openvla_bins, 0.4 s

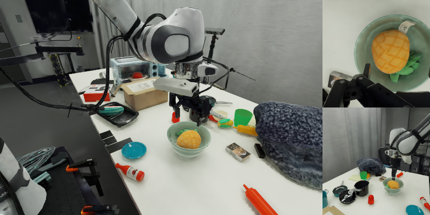R 97 51 557, 8 89 44, -73 -25 64, 88. Camera 470, 0 -87 -50

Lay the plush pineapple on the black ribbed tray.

128 128 128 128 128 128 255
